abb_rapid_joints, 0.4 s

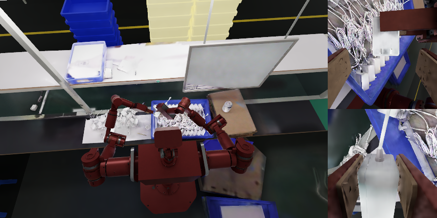R joints 153 -94 -133 -80 43 87 92, 453 35 198, 39 50 -77, -44 -63 -64, 25. L joints 37 94 -70 -75 -67 99 -18, 443 106 228, -11 -79 -61, -44 -51 74, 58. Camera -169 23 1401, 47 -2 -88, -7 -100 -1
T_ROB_R: MoveAbsJ [153.2,-94.0,-133.2,-80.2,42.9,86.5,92.2], vmax, fine, tool0;
T_ROB_R: g_MoveTo 25.4;
T_ROB_L: MoveAbsJ [36.7,93.9,-69.8,-75.3,-67.3,99.2,-17.7], vmax, fine, tool0;
T_ROB_L: g_MoveTo 57.8;

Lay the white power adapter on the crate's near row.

T_ROB_R: MoveAbsJ [151.4,-85.2,-133.2,-87.7,49.2,104.5,92.1], vmax, fine, tool0;
T_ROB_R: g_MoveTo 0.0;
T_ROB_L: g_MoveTo 58.0;
